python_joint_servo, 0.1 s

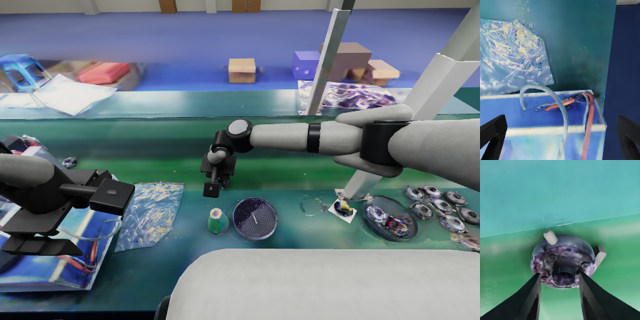R joints -57 5 -76 -83 -45 -8 -77, 460 129 29, 18 -4 -98, 14 99 -1, 30. L joints -94 131 -95 -144 -8 4 -79, 206 327 216, -1 -1 -100, -100 1 1, 89. Torso joints 560. Base. Camera 64 60 528, 69 1 -72, 1 -100 -1
right.servo_j([-0.987, 0.082, -1.321, -1.453, -0.791, -0.137, -1.338])
right.gripper.move(0.030)
left.servo_j([-1.645, 2.279, -1.658, -2.519, -0.133, 0.072, -1.371])
left.gripper.move(0.089)
torso.move(0.560)
base.move(0.000, 0.000, 0.000)

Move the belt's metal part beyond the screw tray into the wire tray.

right.servo_j([-0.985, 0.080, -1.324, -1.453, -0.791, -0.137, -1.333])
right.gripper.move(0.031)
